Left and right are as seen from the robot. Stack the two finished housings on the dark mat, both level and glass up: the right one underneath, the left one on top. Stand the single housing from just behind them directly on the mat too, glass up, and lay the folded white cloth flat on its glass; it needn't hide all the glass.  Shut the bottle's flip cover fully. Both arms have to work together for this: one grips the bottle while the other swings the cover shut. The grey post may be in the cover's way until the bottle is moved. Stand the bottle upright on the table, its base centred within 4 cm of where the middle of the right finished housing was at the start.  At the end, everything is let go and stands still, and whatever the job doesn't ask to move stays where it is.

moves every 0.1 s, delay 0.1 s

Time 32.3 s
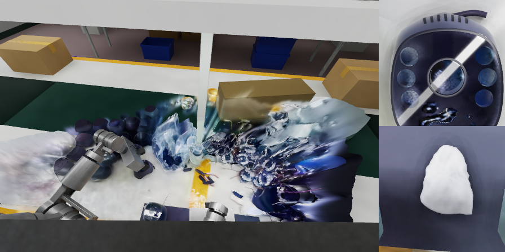C548 R522694292499599510600501498052e574631250 L445686356528594519556500417082e408626282 E500548

R501516499 L499521499
R501509499e508501513 L500519499
R500504500500500500495e509500516 L500511499500500500495
R502501504501499499495 L500504499500500500495
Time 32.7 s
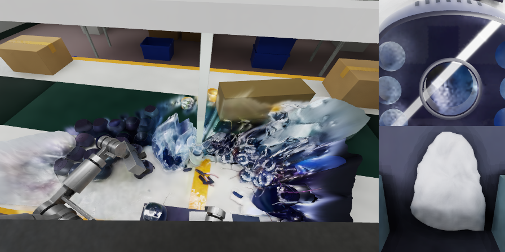C548 R522700291499600509600501497046e576631251 L444694355527594518556500417081e407626281 E500548

R501500502500500500490 L500501500500500500490
R500501500500500500490 L500500500500500500490
R500501500500500500490 L500500500500500500490
R500500500500500500490 L500501500500500500495
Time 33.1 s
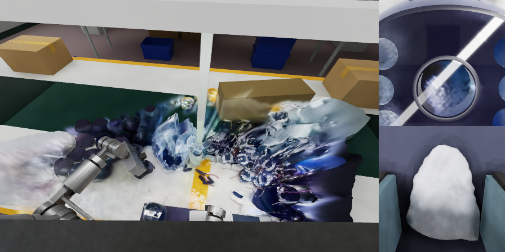C548 R522700291499600510600501498034e577631253 L444695355527594518556500417077e407626281 E500548

R500500500500500500490 L500501500500500500495
R500501500500500500490 L500500500500500500495
R500501500500500500495 L500500500500500500505
R500500500500500500495
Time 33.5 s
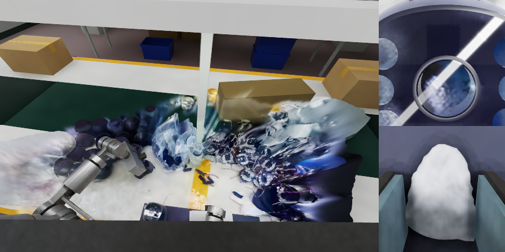C548 R522700291499600510600501498030e577631253 L444695355527594518556500417077e407626281 E500548

R500487500500500500495 L500488500
R500474500500500500505 L500475500
R500467501500498500500 L506465496
R500464501500496501500e503498515 L511459492
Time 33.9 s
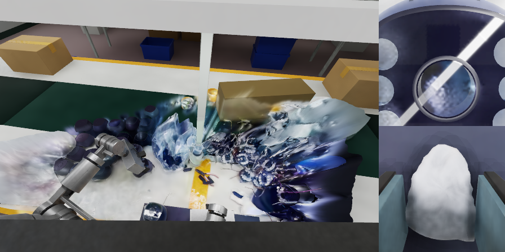C548 R523693291500600510600500498030e578631254 L444687354527595518555500417077e407626281 E500548

R500476501502482501500e514499521 L526472478500509500500
R503489502504467501500 L540486465500518500500e504505493
R505495501504463501500 L545494458500520499500e504507490
R505497501504462501500 L545498457500519500500
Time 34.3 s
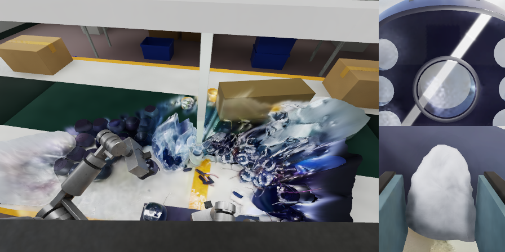C548 R522684291494599512595502532030e583630261 L457677344530595513541500409078e410627280 E500548

R504498501503463501500 L546500457500517500500
R505499501503465502500 L547500457500517499500
R504499502502474502500 L547500457500518500500e511502497
R504500502501483501500 L546499457500518500500e512500500
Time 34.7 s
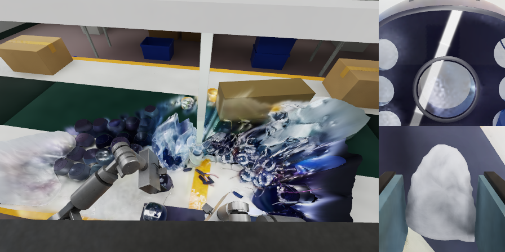C548 R524683291485598511565501576030e593629268 L476677325532595505516500401078e416630275 E500548

R501500501501492500500 L540502456500518500500
L538505454500518500500
Re503497507 L530511454500516500500
Re504497508 L523515454500515500500
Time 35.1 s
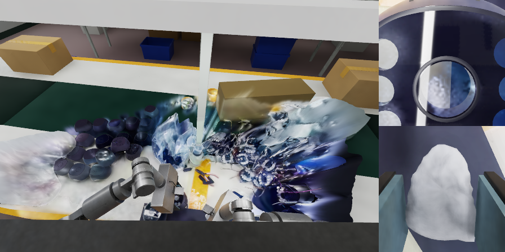C548 R524683291484598510556501583030e596628271 L493678306532595497489500401078e422630272 E500548

L513522467499510500500
L507528480499506500500e506507478
L502528491e506506479
L502525496
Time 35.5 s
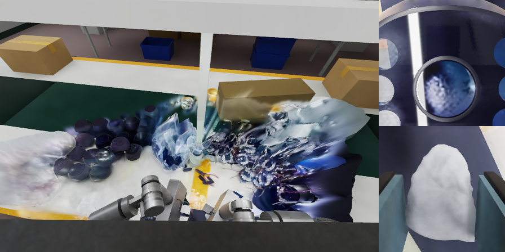C548 R524683291484598510556501583030e596628272 L498688295531595492476500403078e424633266 E500548

L500517500
L499511499
Re503498505 L499505499e503502493
Re503498505 Le503502494
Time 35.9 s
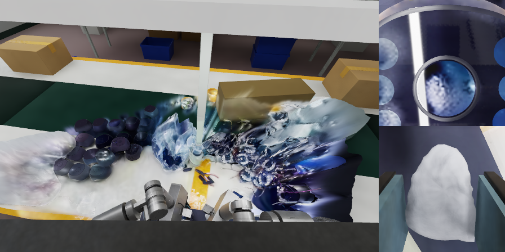C548 R524683291484598510556501583030e596627273 L498694294532595492476500403078e425633263 E500548

hold
hold
L500501500500500500514
L500500500500500500505
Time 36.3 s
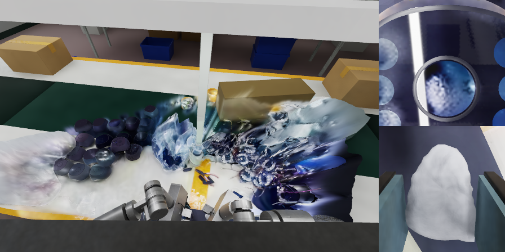C548 R524683291484598510556501583030e596627274 L498694294532595492476500403078e426634262 E500548

L500489500
L500477500
L499465503499498495500
L497457505498497490500e495502498
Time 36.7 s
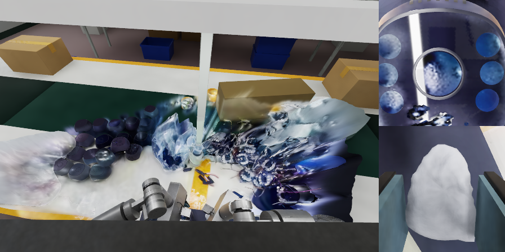C548 R524683291484598510556501583030e596627274 L498687294533594491476500403082e425634262 E500548

R486501502 L476469519498497487460e473504501
R473501503 L458482531497496484460
R457500504 L447491539498495485460
R447500505 L446495540498495486460
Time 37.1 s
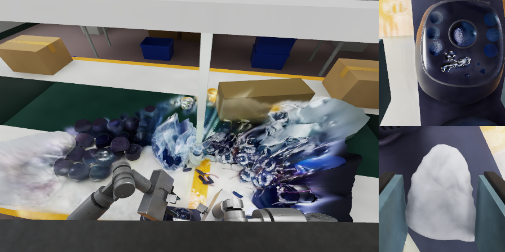C548 R517683292484598510556501583030e589625275 L487675303552585489480500402043e413634263 E500548

R447501505 L446497539498495487463
R452502505 L446496540498496487480e451488514
R471510503 L445496540498496486500e455484516
R488518501e492495503 L445496540498495486500
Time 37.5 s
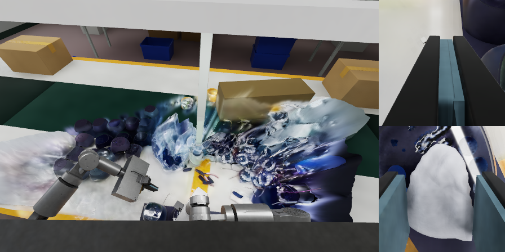C548 R496685294483598510556501583028e571620277 L465673318570571490485500401000e393631268 E500548

R498516500e500497506 L448496538498495487500
R501508502 L451495537499496488500
R500503501 L464496528500497491500
R500501500 L476497519500497494500
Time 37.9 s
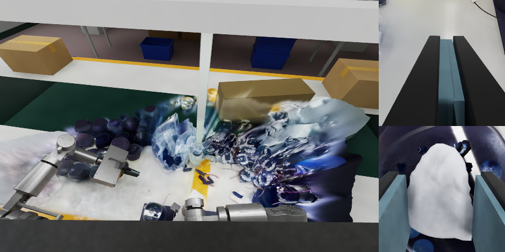C548 R494689294484598510556501583028e569618278 L444671334583556493491500400000e382623276 E500548

L489499509500499497500
Re502499504 L497500502
Re502499504
hold
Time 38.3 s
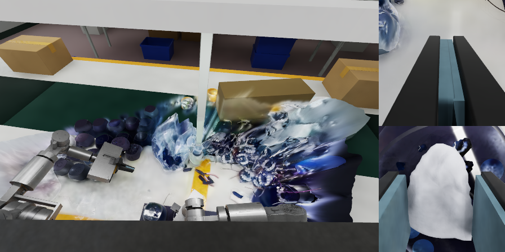C548 R495690294484598510556501583028e569618278 L440670337585552494492501400000e380620280 E500548

hold
hold
R500501500500500501532
R500500500500500500532
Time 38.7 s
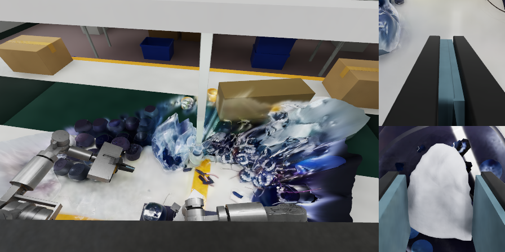C548 R494690294483598510556501583034e569618278 L440670337585552494492501400000e380620280 E500548

R501489502500500500519
R501478505
R505472521501500503500
R509469536503500504500e518486529
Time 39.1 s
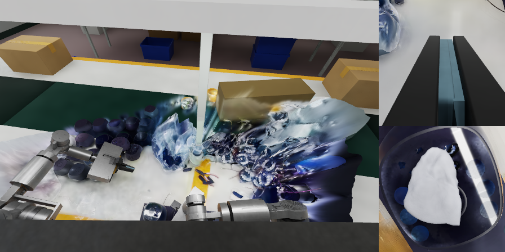C548 R495683296482598510556502583059e571617281 L440670337585552494492501400000e380620280 E500548

R514470547506505508500e530490528
R517472553509510511500
R522479555514517515500
R523484557518523519500
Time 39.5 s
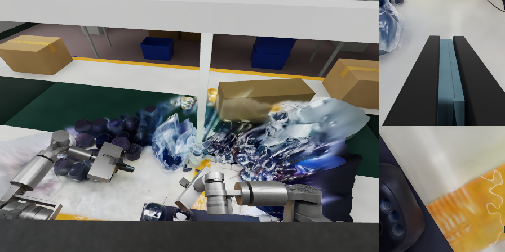C548 R501671317471593524564500576059e583615289 L440670337585552494492501400000e380620280 E500548

R526489553520524518500
R527490554521525516500
R525491550521523513500
R523491547522522511500
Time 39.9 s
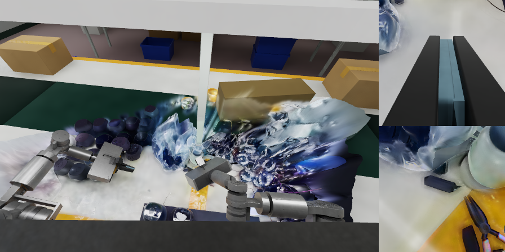C548 R511663342465569563588501548059e596623281 L440670337585552494492501400000e380620280 E500548

R517494534516516507500
R511497522510510503500
R504497511506505502500
R501500502
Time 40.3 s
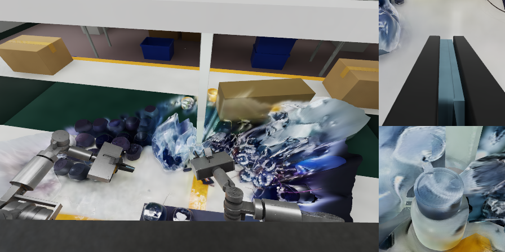C548 R518661356475551583596501528059e596626275 L440670337585552494492501400000e380620280 E500548

hold
hold
hold
R497511506
R494521513
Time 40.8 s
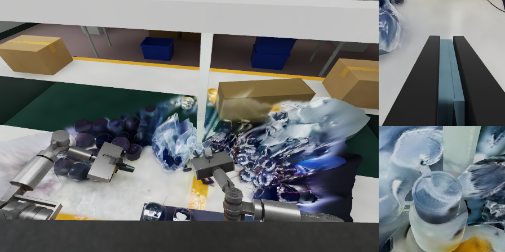C548 R518662356476550583596501527059e595626275 L440670337585552494492501400000e380620280 E500548

R493526517
R492528519
R495523516
R496515511
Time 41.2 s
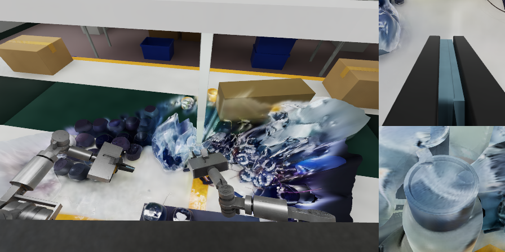C548 R515673363476550583596502527059e590625277 L440670337585552494492501400000e380620280 E500548

R497512509
R497512509
R497512509
R497511509
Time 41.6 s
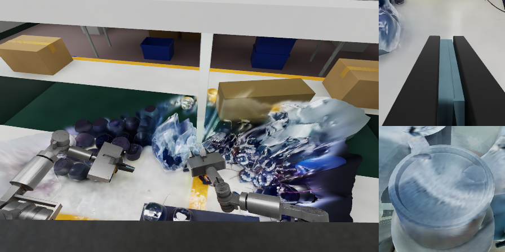C548 R513679367476550583596502527059e585623278 L440670337585552494492501400000e380620280 E500548

R499506505500500500495
R499502502500500499495
R499501500500500500492
R500500500500500500492
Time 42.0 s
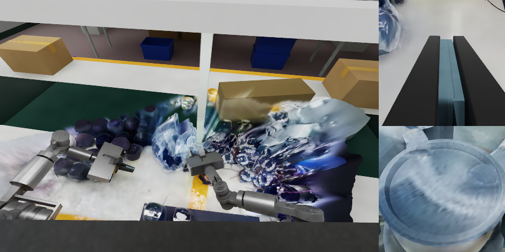C548 R513681369476550583596501527054e582622279 L440670337585552494492501400000e380620280 E500548

R501500500500500500492
R500500500500500500492
R500501500500500500492
R500500500500500500495
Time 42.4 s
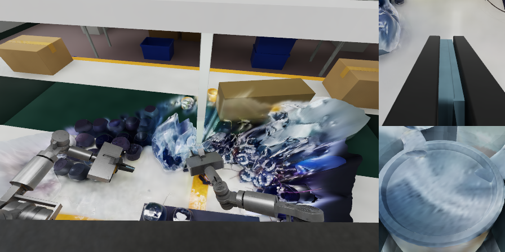C548 R512681369476550583596501527047e582622279 L440670337585552494492501400000e380620280 E500548

R501501500500500500495
R500501500500500500506
R500492498
R499484496
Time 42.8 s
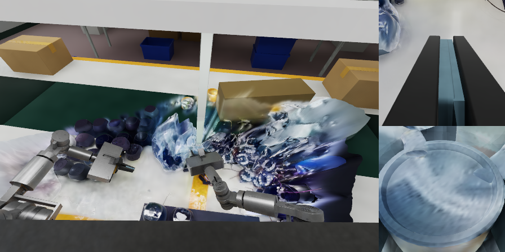C548 R512680368476550583596501527047e583622279 L440670337585552494492501400000e380620280 E500548

R497484491500499500500
R496485486500498500500
R492486475500495501500
R489488465500493501500
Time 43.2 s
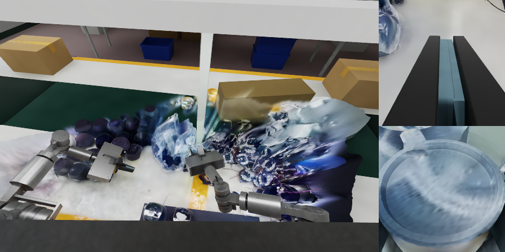C548 R511672364473550582595501530047e586624278 L440670337585552494492501400000e380620280 E500548

R483491463499492500500
R477492464499491500500
R465496468500484500500
R455500471500477500500
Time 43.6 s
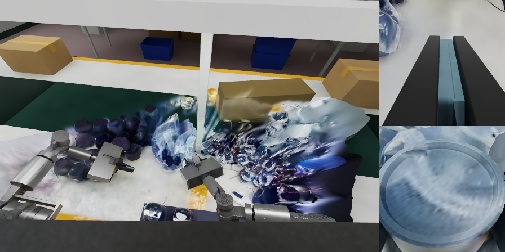C548 R502669349462551577590501543047e590626275 L440670337585552494492501400000e380620280 E500548

R452502476500476500500
R450503480501476500500
R450503481501477500500
R451503482500478500500
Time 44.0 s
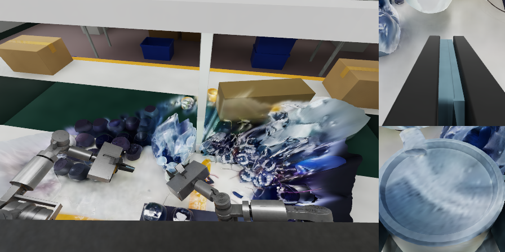C548 R481670338437550559569502572047e588623279 L440670337585552494492501400000e380620280 E500548

R462508486501483500500
R474513491501489500500
R488519495500495500500
R496520498
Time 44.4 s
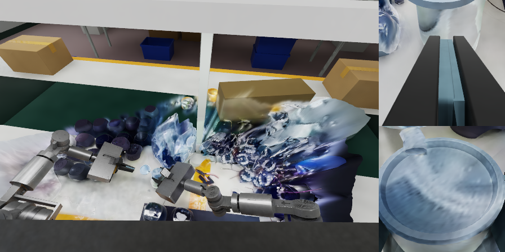C548 R467674333425550544551500586047e579620281 L440670337585552494492501400000e380620280 E500548

R500514499
R498504498
hold
hold
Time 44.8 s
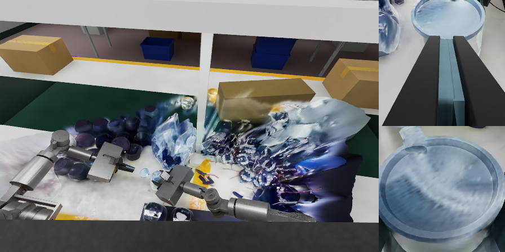C548 R466678332425550544551501586047e576623274 L440670337585552494492501400000e381620280 E500548

hold
L505512501
L509522501
L517523499
L522521498
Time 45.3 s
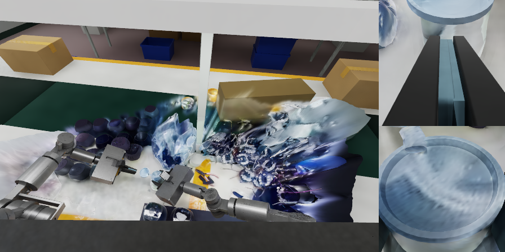C548 R466678332425550544551501586047e576623274 L442676337585553494493500400000e383621281 E500548

L524507497
L522494496
L514484497
L507478498
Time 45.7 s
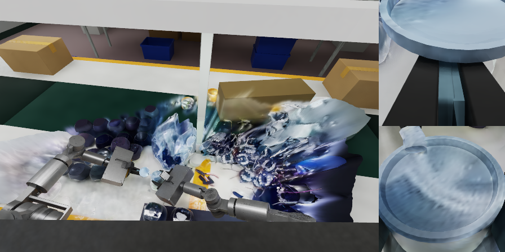C548 R466678332425550544551501586047e576623274 L451677336585553494493501400000e387623280 E500548

L508477498
L511478497
L516485496
Re502498505 L520491496
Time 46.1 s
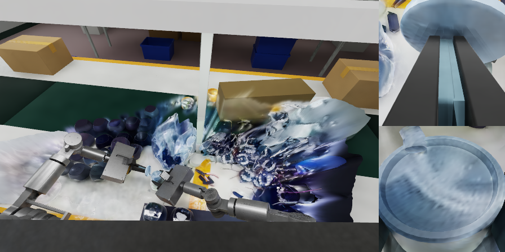C548 R466678332425550544551501586047e576623274 L455668335585553494493501400000e388625278 E500548

Re502498506 L522496495
L521500495
L519504496
L517506496
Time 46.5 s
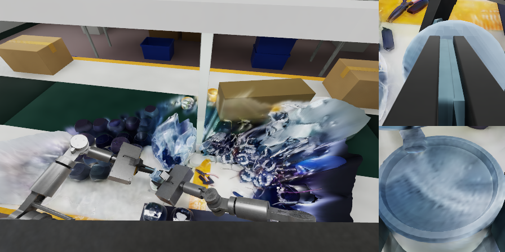C548 R466678332425550543550501586047e576622275 L464666334585553494492501400000e391626276 E500548

L512508497
L508510498
L504510499
L501509499
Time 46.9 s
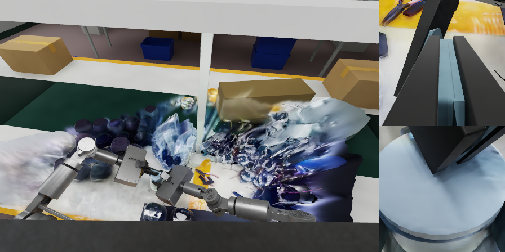C548 R466678332425550543551501586047e576622276 L468670333585553494493501400000e394627276 E500548

L500505500
L500502500
hold
hold
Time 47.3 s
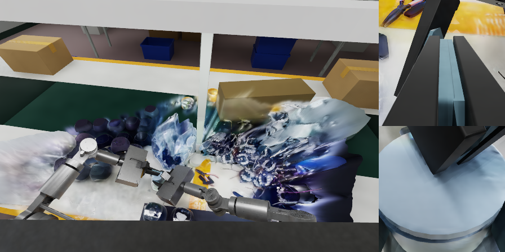C548 R467679332426550544551501586047e576622276 L469670333585552494493501400000e395628276 E500548

L497496500
L495491500
R500502500 L494490501
R501506500 L494490501
R501506500 L496494501
